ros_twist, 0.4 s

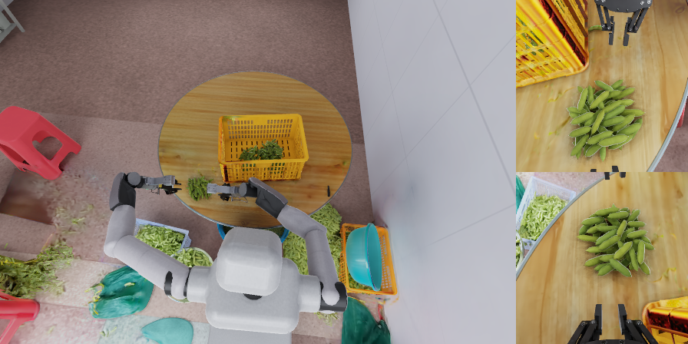R 480 211 75, 28 59 -76, 94 0 34, 18. L 491 428 73, 34 -56 -76, -94 -11 -33, 18. Camera -107 -1 1309, 51 2 -86, 9 -100 2

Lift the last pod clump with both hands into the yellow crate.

right_twist: {linear: {x: 0.035, y: -0.023, z: -0.026}, angular: {x: 0.00, y: -0.05, z: 0.13}}
right_gripper: {position: 0.018}
left_twist: {linear: {x: 0.052, y: -0.003, z: -0.029}, angular: {x: -0.01, y: -0.08, z: 0.09}}
left_gripper: {position: 0.018}
